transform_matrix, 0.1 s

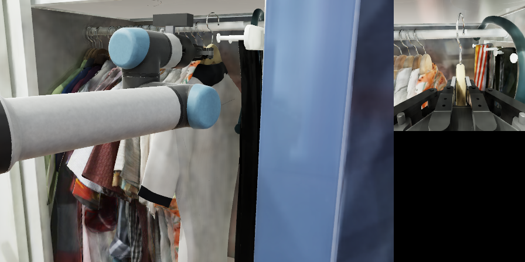R 732 -56 841, 99 -14 -4, -14 -99 -3, 12. Camera -130 -414 838, 89 40 -21, 40 -91 0
matrix: 0.033 -0.142 0.989 0.732 -0.030 -0.990 -0.141 -0.056 0.999 -0.025 -0.037 0.841; gripper: 0.012

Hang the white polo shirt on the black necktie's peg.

matrix: 0.032 -0.129 0.991 0.711 -0.047 -0.991 -0.128 -0.057 0.998 -0.043 -0.038 0.835; gripper: 0.000
